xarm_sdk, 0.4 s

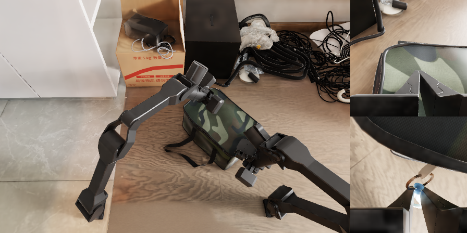R 144 -235 109, 19 12 -97, 79 -60 8, 5. L 407 -115 181, 38 -65 -66, -80 -59 12, 0. Camera -127 41 881, 53 -1 -85, -1 -100 0
right.set_servo_cartesian([143.8, -234.7, 108.9, 175.2, -12.4, 53.7])
right.set_gripper_position(51)
left.set_servo_cartesian([406.6, -114.5, 180.6, 169.5, -47.5, -45.7])
left.set_gripper_position(0)

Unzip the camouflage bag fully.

right.set_servo_cartesian([172.6, -271.4, 110.5, 175.3, -13.1, 67.0])
right.set_gripper_position(0)
left.set_servo_cartesian([407.8, -112.0, 171.0, 170.2, -45.0, -45.0])
